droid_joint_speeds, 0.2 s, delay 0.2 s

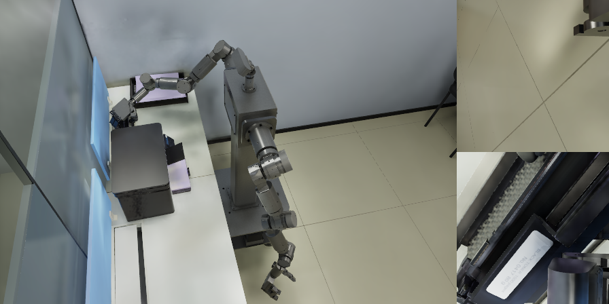R joints -42 96 -51 45 33 -49 78, 648 -449 43, -7 -26 -96, -100 1 7, 40, tips -59 -71 132, -73 -122 140, -45 -134 135, -5 -90 65. L joints -68 -70 -160 -1 -82 -41 7, -88 617 -340, -84 43 -33, 47 29 -83, 123, tips -62 49 146, -92 187 128, -70 213 122, -11 105 32. Torso joints 10. Base. Camera 372 1270 1636, -14 -64 -76, -98 21 0

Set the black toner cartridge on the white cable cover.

[0.00, -0.02, -0.02, -0.06, 0.04, 0.04, -0.03, 1.00, 0.000, 0.000, 0.000, 0.000, 0.000, 0.000, -0.002, -0.005, 0.002, 0.000, 0.000, 0.000, 0.00, 0.00, 0.00, 0.00, 0.00, 0.00, 0.00, 0.04, 0.000, 0.000, 0.000, 0.000, 0.000, 0.000, 0.000, 0.000, 0.000, 0.000, 0.000, 0.000, 0.000, 0.000, 0.000, 0.00]
